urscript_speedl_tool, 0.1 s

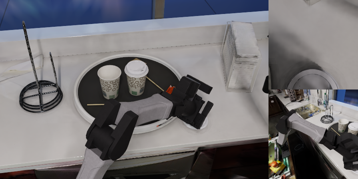R 209 918 858, 52 64 56, 73 0 -68, 70. Camera 965, 0 67 74, 100 0 0

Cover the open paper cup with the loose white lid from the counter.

speedl(in_tool([0.034, -0.088, -0.156, 0.12, -0.16, -0.11]), a=5)
rq_move(34)
